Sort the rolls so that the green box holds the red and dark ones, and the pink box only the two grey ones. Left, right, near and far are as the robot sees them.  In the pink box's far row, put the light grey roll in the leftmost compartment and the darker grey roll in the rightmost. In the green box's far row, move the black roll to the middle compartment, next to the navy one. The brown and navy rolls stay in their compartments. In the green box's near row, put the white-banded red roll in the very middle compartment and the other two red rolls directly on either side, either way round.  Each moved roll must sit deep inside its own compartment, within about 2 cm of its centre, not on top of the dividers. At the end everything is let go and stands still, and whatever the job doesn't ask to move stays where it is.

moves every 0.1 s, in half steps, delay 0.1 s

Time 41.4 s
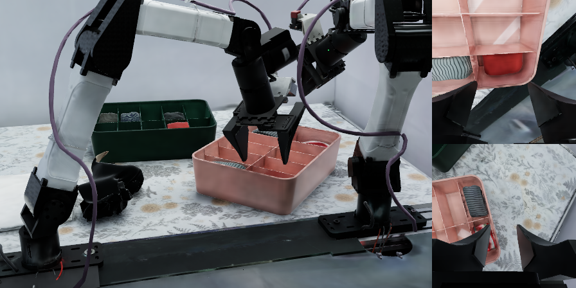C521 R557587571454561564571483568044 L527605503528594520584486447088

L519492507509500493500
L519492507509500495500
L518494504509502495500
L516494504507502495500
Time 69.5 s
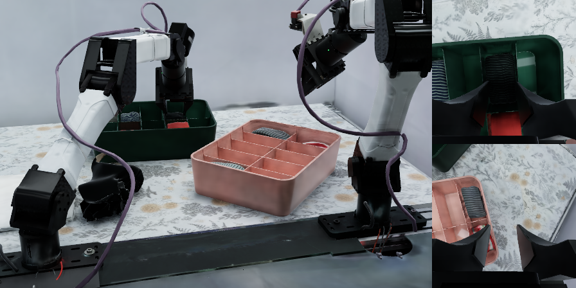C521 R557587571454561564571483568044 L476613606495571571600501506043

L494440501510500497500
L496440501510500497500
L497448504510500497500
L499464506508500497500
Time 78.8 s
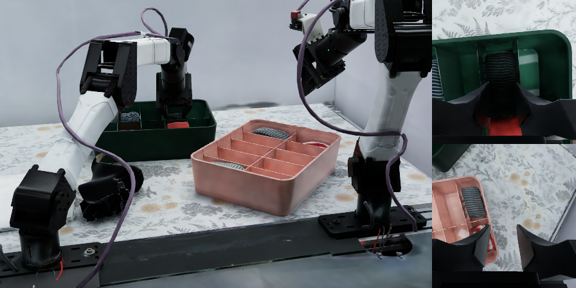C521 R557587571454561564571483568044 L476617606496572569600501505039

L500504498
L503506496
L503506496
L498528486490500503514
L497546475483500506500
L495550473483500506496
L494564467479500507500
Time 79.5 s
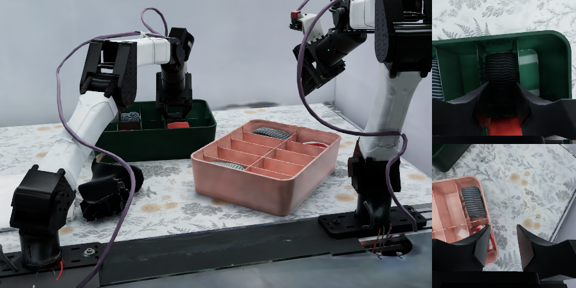C521 R557587571454561564571483568044 L476617606496572569600501505040

L493574465475500509500
L491580461472500511500
L489586458470500510500
L489588458470500510500
L489594458470500510500
L490598456470500512500
L490604454468500512500
L488610452466500512500
L488612452466500514500
L488610452466500514500
L488610452466500512500
L488610452466500512500
L488610452466500512500
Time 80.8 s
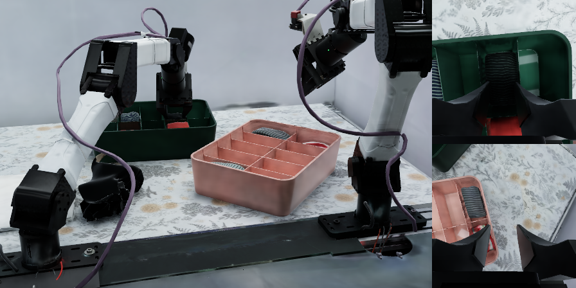C521 R557587571454561564571483568044 L476617606495572569600501505039

L488610452466500512495
L488610452466500512508
L488610452466500512500
L488610452466500512500
L488610452466500512500
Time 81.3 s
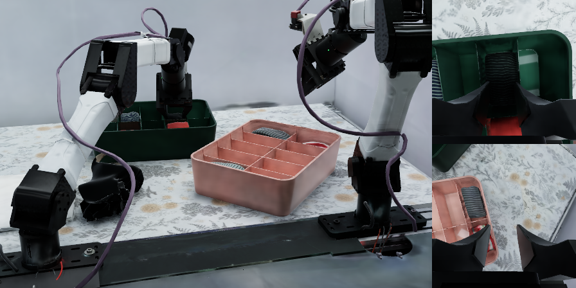C521 R557587571454561564571483568044 L476617606495572569600501505039

L488610452466500512500
L488610452466500512500
L488610452466500512500
L488610452466500512500
L488610452466500512500
L488610452466500512500
L488610452466500512500
L488610452466500512500
L491588464474500511500
L493566475483500508500
L496548483487500506500
L497530490491498505500
L497516492496498503500
L498500498500498502500
L500492500502498502500
L499482504506498501500
L501472508510498501500
L500462512514498500500
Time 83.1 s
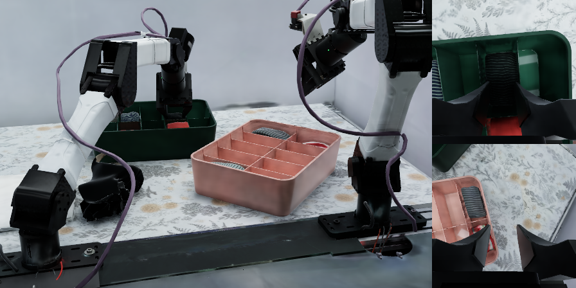C521 R557587571454561564571483568044 L476617606495572569600501505039

L500454512516498500500
L498448512518498500500
L497438508518498500500
L495432505518498500500
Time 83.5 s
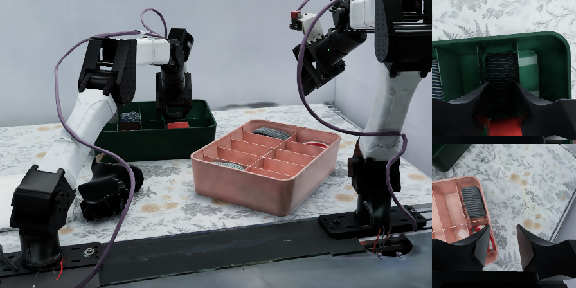C521 R557587571454561564571483568044 L476617606496571571600501505039

L495418505518498500500
L495408505520498499500
L495394505522498499500
L495384505523498497500
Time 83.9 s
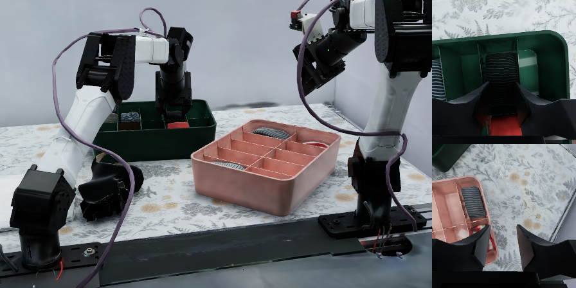C521 R557587571454561564571483568044 L476615605496570571600501505039

L497370508527498495500
L495368507527496495500
L496366501527498495500
L494366499527496495500
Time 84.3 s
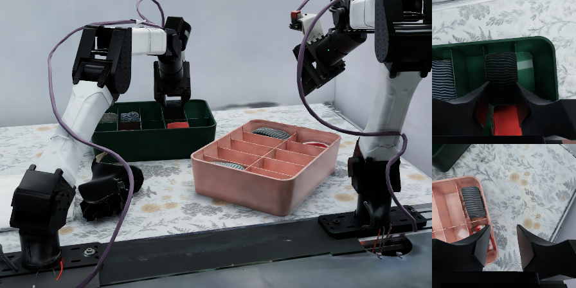C521 R557587571454561564571483568044 L476607605497567574600499505039

R514534457477496479509 L493374495525496495500
R527570415453494456509 L491378495525496495500
R530582393441486442507 L492398497521496497500
R527576389437478439500 L494416501518496498500
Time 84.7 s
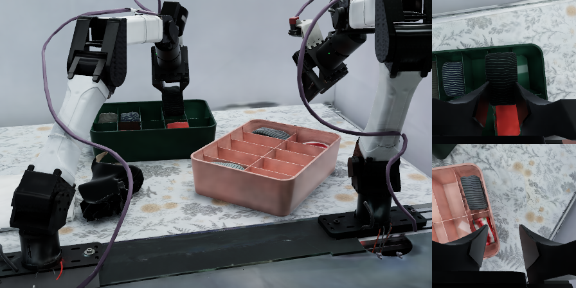C521 R559591566459571557569483570053 L475597604498563577600497505039

R519554414450478451495 L480436499510498499500
R512538439462482463495 L462448495504498501500
R507528465475488477494 L450448494500498502500
R502524482482492484494 L440444494498498500500
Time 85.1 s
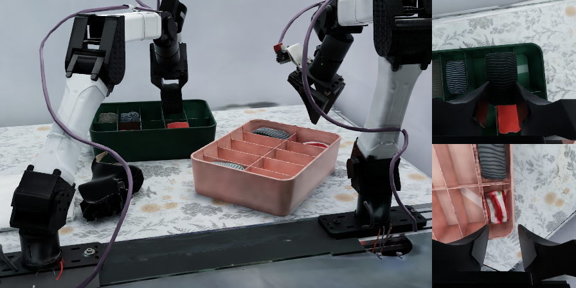C521 R560600555471589535558487580048 L474596602498564577600498505039

R501522492485494490495 L436438496500496498500
R496518497489494492500 L442432498502496498500
R494516499491494495500 L455442504504498497500
R492512501493496495500 L464446511506498497500
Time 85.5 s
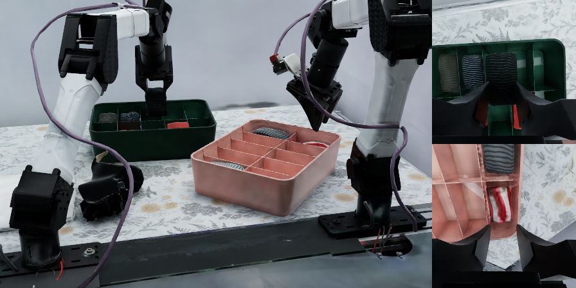C521 R560604554474593527556491583043 L463597601494570571600499508039

R494506501495496495500 L482450514510500497500
R496500501 L490454513510500497500
R498496502 L499462510510502499500
R498494502 L503464510510502497500
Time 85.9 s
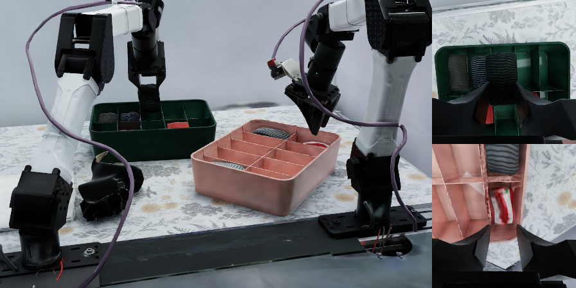C521 R560606554475594524555493583043 L460595601494570571600499509039

R498494502 L503464510510502497500
R498494502 L503462510510502497500
R498494500 L501464510510500499500
L501464510510500499500
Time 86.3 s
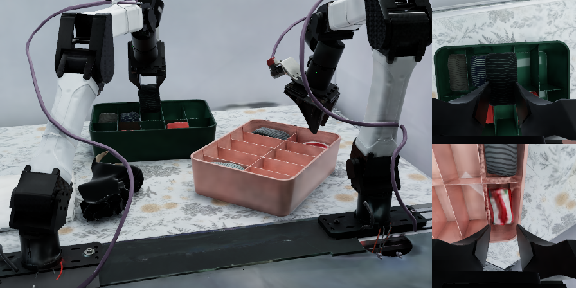C521 R559605555475594525554492584043 L460595601495570571600499509039

R501502494 L499474508508500499500
R501502494 L499484504
R501502496 L498490502
L498490502
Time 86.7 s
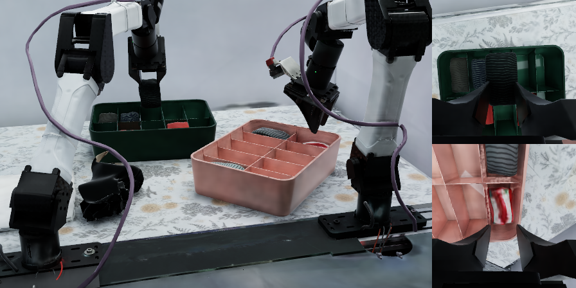C521 R559605554476594524554492584043 L460592602495568573600498508039

L498490502
L498492502
L498494500
L498494500
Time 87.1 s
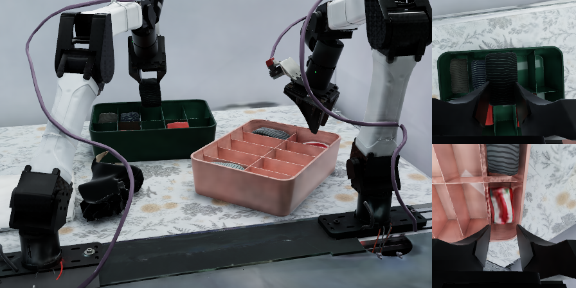C521 R559605554476594524554492584043 L461592603495568574600498508039

L498494500
hold
hold
hold
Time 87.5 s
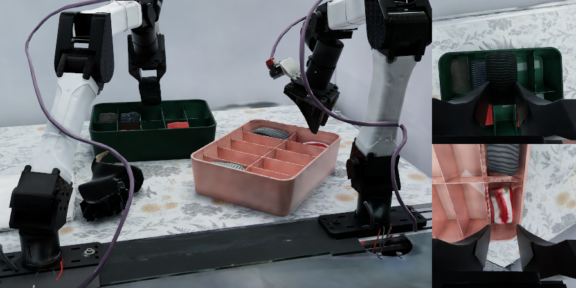C521 R559605554476594524554492584043 L460591603496567574600498508039

hold
R495508505 L497528506496500501500
R493518509498498500500 L496552512492498503500
R492530511494498499500 L498578516487498504500
R494542513490498499500 L500604518483500504500
R496542512490500499500 L500628514477500507500
R496538512492500499500 L501644508471500508500
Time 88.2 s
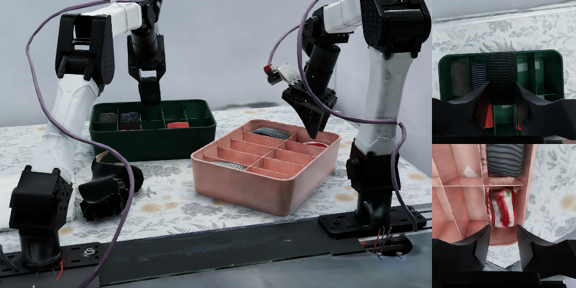C521 R559610554477595519553496585043 L460593605495567574600498509039

R495534509494500499500 L501630510475500507500
R495536507494500499500 L500610512479500505500
R496538503492500499500 L497584504483500504500
R496542497490500499500 L498566502488500502500
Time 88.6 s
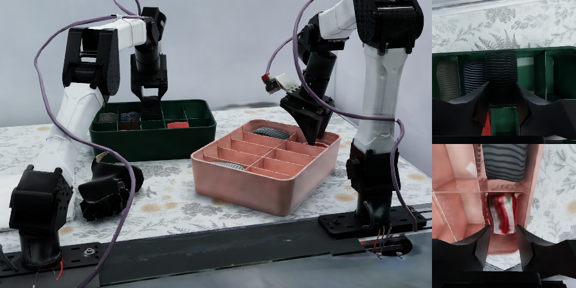C521 R558614555478597514553499585043 L460605607494572569600500509039

R499532496492500499500 L497558494488500502514
R499522496 L499556494488500502509
R500516498 L501556492488500502506
R500516498 L501556492488500502500
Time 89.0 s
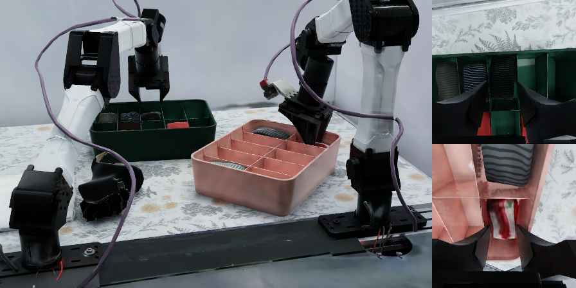C521 R558617555479597511552502585043 L460606608494572569600500509050

R502516498 L501556492488500502500
R502516498 L501552492488500502500
R500516498 L501542492490500503500
R503522492496500499500 L501522494494500501500
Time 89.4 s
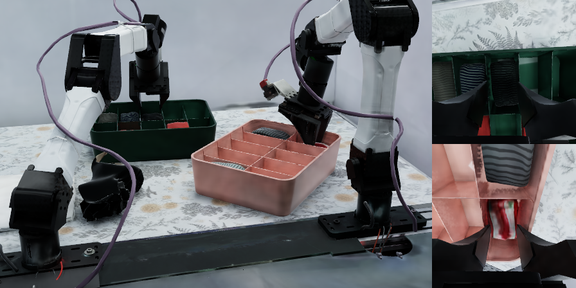C521 R558617555479597511552502585043 L460611607493574567600501509048

R504526486494500497500 L501502494
R506528483492500497500 L501502494
R507530479488500496500 L501502494
R509534475486500496500 L501502494
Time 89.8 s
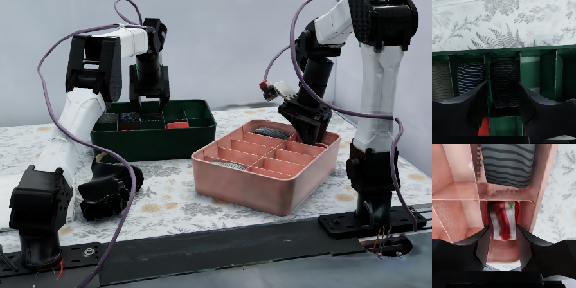C521 R558618555479597511552502585041 L460612607493575566600502509048

R510538471484500496500 L501502494
R510542467482500496500 L501502494
R510540467482500496500 L501502494
R510540467482502496500 L501502494
R510540467482502496500 L499502496
R510538467482500496500 L499504496
R510538467482500496500 L499502496
R510538467482500496495 L501502496
R510538467482500496495 L501502496
R510536467482502496494 L499502496
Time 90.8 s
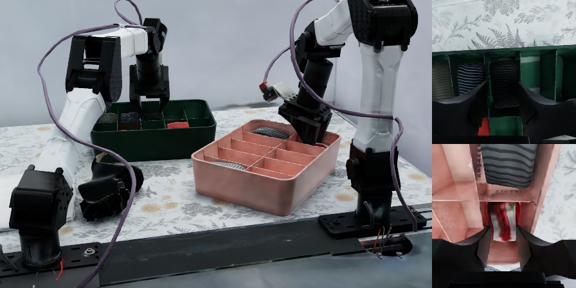C521 R558619555479597510552502585039 L460612607493575566600502509048

R510532467484502496494 L499502496
R510530467484500496495 L499502496
R510530467484500496495 L501504496
R510530467484500496507 L501502496
